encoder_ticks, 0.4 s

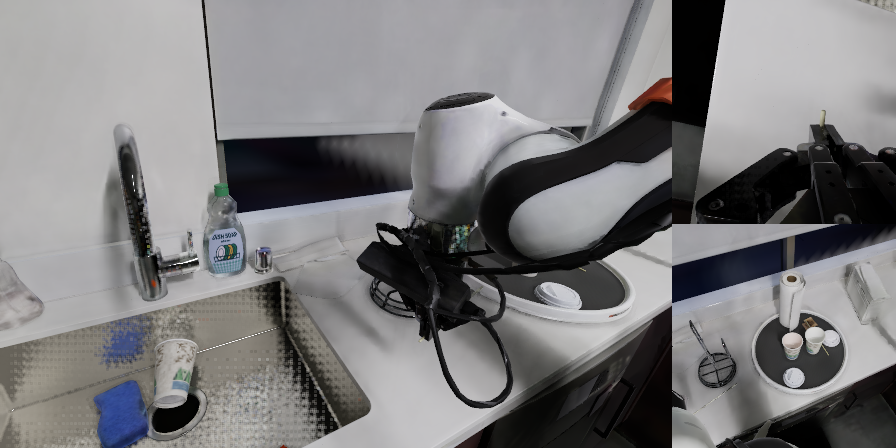R joints 18 6 16 -134 -15 138 112, 438 259 100, 6 -13 -99, 93 38 1, 3. Camera 125 554 450, 85 -35 -40, -37 -93 5
2248,2117,2225,527,1875,3615,3324,3

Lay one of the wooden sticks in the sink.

2297,2206,2244,634,1856,3579,3386,0
